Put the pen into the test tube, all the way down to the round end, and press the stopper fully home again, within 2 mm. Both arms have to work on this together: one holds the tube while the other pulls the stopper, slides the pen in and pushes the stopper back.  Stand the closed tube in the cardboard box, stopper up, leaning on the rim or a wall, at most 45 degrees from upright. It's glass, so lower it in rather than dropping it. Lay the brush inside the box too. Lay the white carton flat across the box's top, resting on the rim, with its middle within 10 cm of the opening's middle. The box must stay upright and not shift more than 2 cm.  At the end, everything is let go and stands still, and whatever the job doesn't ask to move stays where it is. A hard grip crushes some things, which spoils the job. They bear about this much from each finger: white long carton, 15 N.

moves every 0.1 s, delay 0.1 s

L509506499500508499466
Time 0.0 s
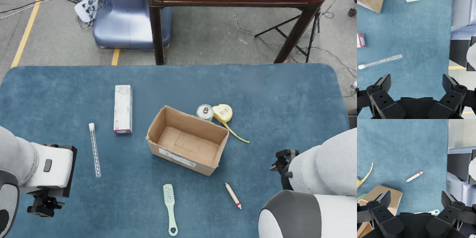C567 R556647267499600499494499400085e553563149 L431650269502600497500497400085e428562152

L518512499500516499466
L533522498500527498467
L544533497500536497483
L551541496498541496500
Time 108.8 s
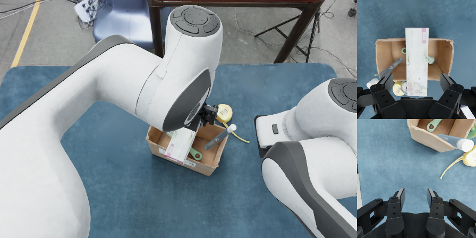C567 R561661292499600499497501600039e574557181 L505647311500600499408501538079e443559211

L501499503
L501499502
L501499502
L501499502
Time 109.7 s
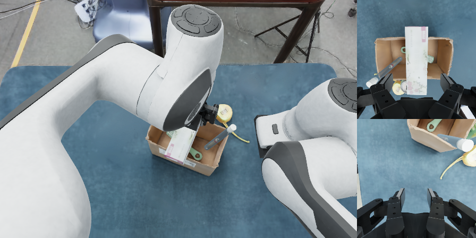C567 R561661292499600499497501600039e574557181 L505647312500600500408500539079e444559211

hold
hold
hold
hold
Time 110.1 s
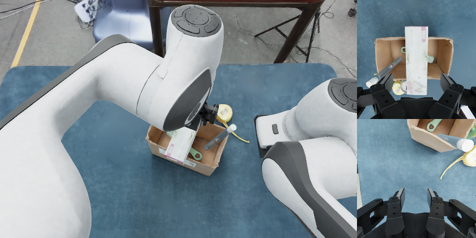C567 R561661292499600499497501600039e574557181 L505647312500600500408500539079e444559211

hold
hold
hold
hold
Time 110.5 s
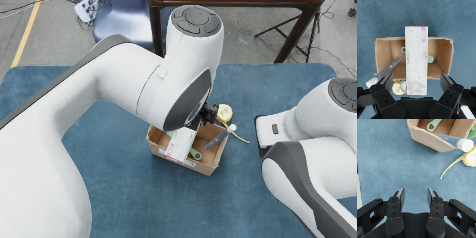C567 R561661292499600499497501600039e574557181 L505647312500600500408500539079e444559211

done
